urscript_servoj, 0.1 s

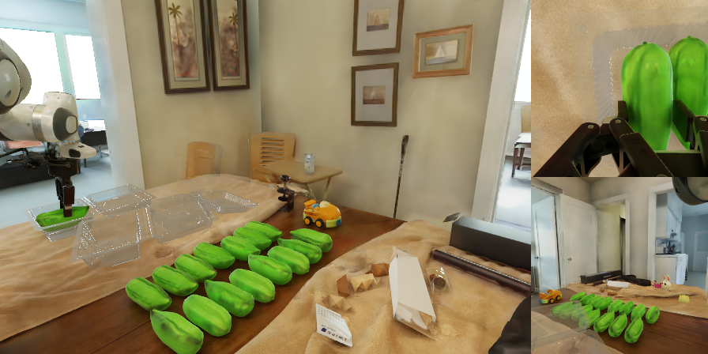R joints 53 55 9 -64 -2 117 61, 373 662 78, -11 2 -99, 2 100 2, 47. Camera 201 -448 435, 64 72 -27, 75 -66 -2
servoj([0.9316, 0.9620, 0.1539, -1.1247, -0.0382, 2.0367, 1.0715])
rq_move(119)

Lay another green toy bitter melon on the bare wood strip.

servoj([0.9337, 0.8895, 0.1514, -1.1405, -0.0413, 1.9619, 1.0859])
rq_move(232)
